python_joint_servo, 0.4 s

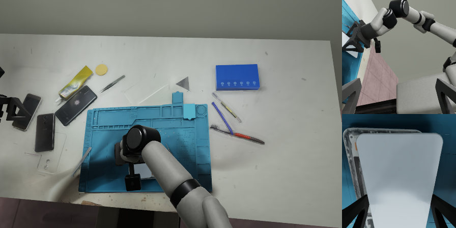R joints -37 45 -59 -101 -65 -51 -59, 354 -116 29, 0 1 -100, -18 98 1, 75. L joints -39 57 -36 -88 55 57 -97, 396 162 266, -28 -96 -9, -38 3 92, 88. Camera 277 -301 760, 30 12 -95, 9 -99 -9
right.servo_j([-0.648, 0.786, -1.037, -1.763, -1.136, -0.892, -1.030])
right.gripper.move(0.075)
left.servo_j([-0.683, 1.000, -0.625, -1.528, 0.959, 0.995, -1.696])
left.gripper.move(0.088)

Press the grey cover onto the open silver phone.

right.servo_j([-0.670, 0.830, -1.030, -1.780, -1.118, -0.902, -1.025])
right.gripper.move(0.069)
left.gripper.move(0.090)
